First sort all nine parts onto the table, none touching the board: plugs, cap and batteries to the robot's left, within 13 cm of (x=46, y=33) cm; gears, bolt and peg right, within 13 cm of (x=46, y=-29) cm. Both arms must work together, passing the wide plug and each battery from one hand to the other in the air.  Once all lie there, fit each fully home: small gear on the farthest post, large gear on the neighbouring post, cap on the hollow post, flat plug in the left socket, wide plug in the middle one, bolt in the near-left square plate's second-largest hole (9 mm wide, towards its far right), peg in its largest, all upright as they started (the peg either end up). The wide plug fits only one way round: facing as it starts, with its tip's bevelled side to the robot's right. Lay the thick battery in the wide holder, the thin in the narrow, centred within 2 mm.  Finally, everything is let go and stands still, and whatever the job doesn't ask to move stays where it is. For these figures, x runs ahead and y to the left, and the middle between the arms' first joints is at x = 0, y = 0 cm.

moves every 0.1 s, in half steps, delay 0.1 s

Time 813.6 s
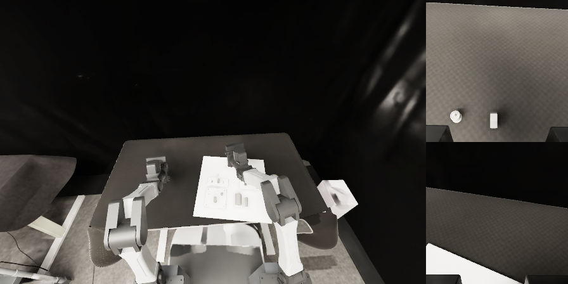C546 R518701411472538588595500530013 L427704383492559580599499510028

R491502506 L496482503
R493488507 L498484502
R495482509505498503490 L501488504
R497484507 L502496502
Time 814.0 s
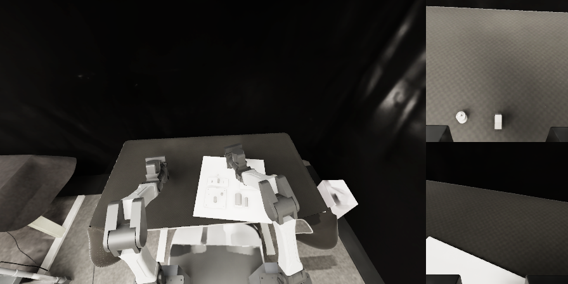C546 R517704411472539587595499531013 L426702383490558581599501512028

R499492504
hold
hold
hold
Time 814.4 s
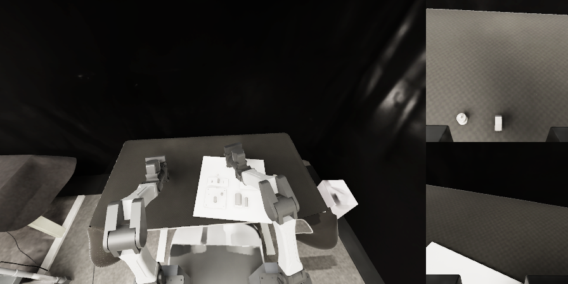C546 R516702411470538588595500532013 L426702383490557581599501512028

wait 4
R502504500 L501500504
R502510498 L499502508
R502512498 L497504517500496500500
R502516498 L495506527
R500518498 L495508541
R500522498 L495512552500494500500
R502524498 L495520554500494500500
R502524498 L496526547500494498500
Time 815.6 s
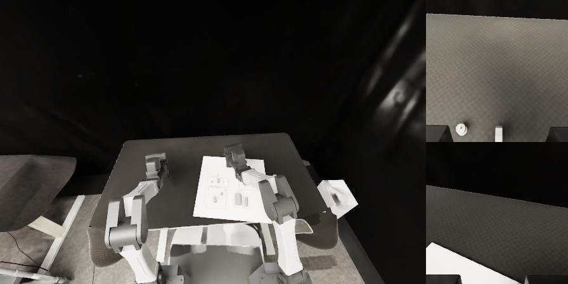C546 R516703412470537588595500532013 L425702388489556582599501513028

R500522498 L498530539
R500522498 L502532534
R502518498 L502524526
R502518498 L502524522
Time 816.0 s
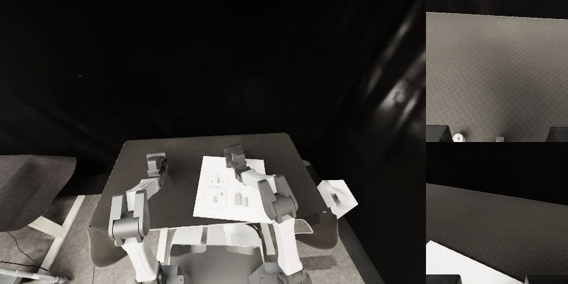C546 R515705412470537588595500532013 L424705391488556582599501514028

R500518498 L503522520
R500518498 L503524520
R500518500 L503530516
R502514500 L504536511496496499500
